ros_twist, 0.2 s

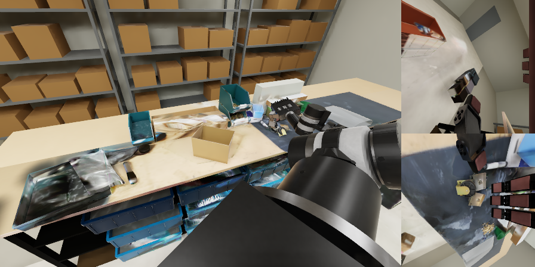R 360 -989 75, 73 -3 -68, -9 -99 -6, 65, tips -27 91 161, -19 158 184, -24 181 160, -22 200 132. L 404 480 60, 94 -1 -34, -12 -94 -32, 122, tips -34 -91 164, 70 -223 214, 65 -250 189, 62 -267 155. Base. Head -44 38. Camera 89 -40 655, 56 -55 -61, -70 -72 1

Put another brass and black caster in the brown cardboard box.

right_twist: {linear: {x: -0.009, y: -0.026, z: -0.049}, angular: {x: -0.45, y: 0.33, z: 0.15}}
right_gripper: {position: 0.070}
right_thumb: {thumb_x: 0.000, thumb_y: 0.000, thumb_z: 0.000}
right_index: {index_x: 0.028, index_y: 0.031, index_z: 0.027}
right_middle: {middle_x: 0.030, middle_y: 0.037, middle_z: 0.029}
right_ring: {ring_x: 0.028, ring_y: 0.036, ring_z: 0.027}
left_twist: {linear: {x: 0.000, y: 0.000, z: 0.000}, angular: {x: 0.00, y: 0.00, z: 0.00}}
left_gripper: {position: 0.122}
left_thumb: {thumb_x: 0.000, thumb_y: 0.000, thumb_z: 0.000}
left_index: {index_x: 0.000, index_y: 0.000, index_z: 0.000}
left_middle: {middle_x: 0.000, middle_y: 0.000, middle_z: 0.000}
left_ring: {ring_x: 0.000, ring_y: 0.000, ring_z: 0.000}
cmd_vel: {linear: {x: 0.000, y: 0.000}, angular: {z: 0.00}}
head: {pan: 0.00, tilt: 0.00}
